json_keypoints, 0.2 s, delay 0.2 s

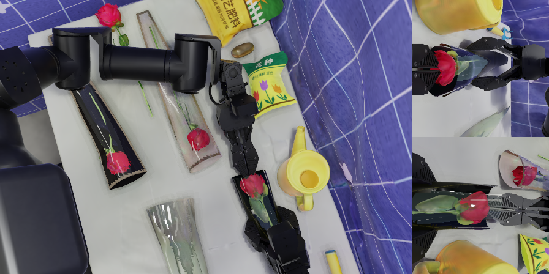R 419 -96 21, -4 61 -79, 100 6 0, 64. L 413 17 32, -4 -88 -47, -100 4 0, 3. Camera 281 -66 1106, 6 18 -98, 95 -31 0
{"right": {"points": [423.4, -169.2, 115.4, 376.9, -98.2, 20.7, 460.8, -92.9, 20.8]}, "left": {"points": [418.4, 122.6, 88.7, 401.8, 17.4, 32.1, 425.1, 16.4, 32.0]}}

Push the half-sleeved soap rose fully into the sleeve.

{"right": {"points": [423.4, -169.2, 115.5, 381.1, -97.9, 20.8, 456.5, -93.2, 20.9]}, "left": {"points": [419.0, 94.6, 87.8, 402.7, -10.7, 31.5, 424.6, -11.7, 31.3]}}
